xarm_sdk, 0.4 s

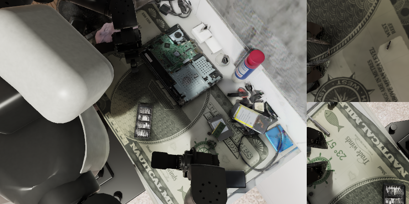R 256 -260 105, 0 0 -100, 62 78 0, 27. L 316 217 12, 1 0 -100, 39 92 1, 33. Camera 148 -201 964, 15 23 -96, 84 -54 0
right.set_servo_cartesian([255.5, -260.4, 105.2, 179.9, 0.3, 141.4])
right.set_gripper_position(245)
left.set_servo_cartesian([316.3, 217.5, 12.1, 179.6, 0.4, 156.9])
left.set_gripper_position(301)

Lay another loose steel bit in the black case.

right.set_servo_cartesian([255.7, -260.6, 105.2, 179.9, 0.3, 141.4])
right.set_gripper_position(243)
left.set_servo_cartesian([316.0, 217.6, 12.1, 179.5, 0.3, 157.0])
left.set_gripper_position(132)
